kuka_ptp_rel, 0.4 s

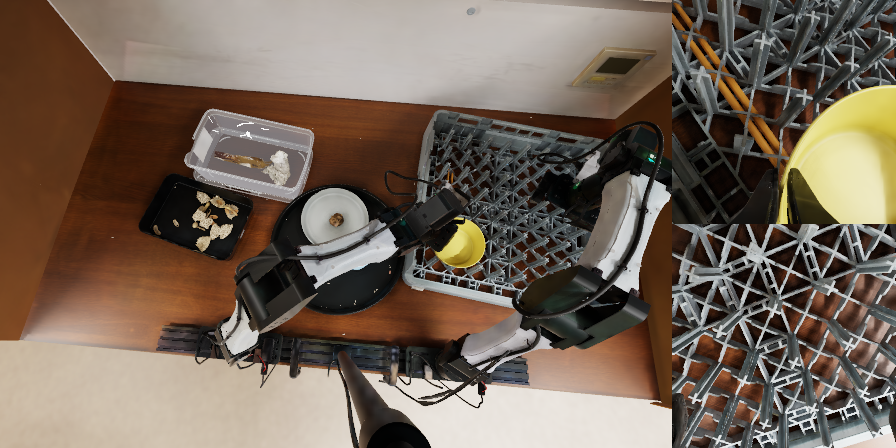R joints -29 110 109 -81 0 1, 345 -435 210, 13 -7 -99, -48 -88 0, 93. L joints -55 117 90 -18 -1 -17, 312 -208 147, 38 -58 -72, -67 -71 22, 7. Camera 26 31 905, 33 2 -94, 9 -100 1

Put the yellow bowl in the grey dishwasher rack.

R: GRIP(92.4)
L: PTP_REL {A1 0.05, A2 0.06, A3 0.27, A4 -0.25, A5 0.03, A6 0.14}
L: GRIP(0.0)
